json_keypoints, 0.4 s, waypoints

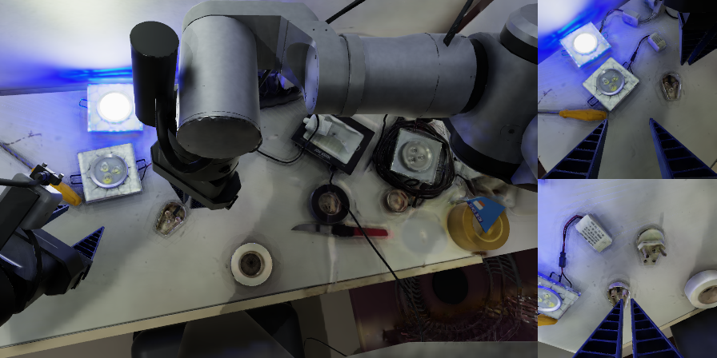R 239 10 56, -12 10 -99, -68 -73 1, 11. L 229 153 85, 48 -42 -77, -66 -75 0, 54. Camera 135 6 623, 20 -20 -96, -17 -97 17
{"right": {"points": [254.2, -2.2, 174.4, 250.0, 21.6, 55.8, 228.8, -1.4, 56.1]}, "left": {"points": [170.7, 204.0, 177.5, 204.1, 125.6, 85.2, 253.0, 181.1, 85.4]}}

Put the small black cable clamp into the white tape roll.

{"right": {"points": [241.7, 18.4, 171.5, 245.4, 36.5, 51.8, 223.8, 13.5, 51.9]}, "left": {"points": [179.9, 223.8, 188.2, 213.0, 146.7, 94.9, 261.2, 202.3, 95.0]}}
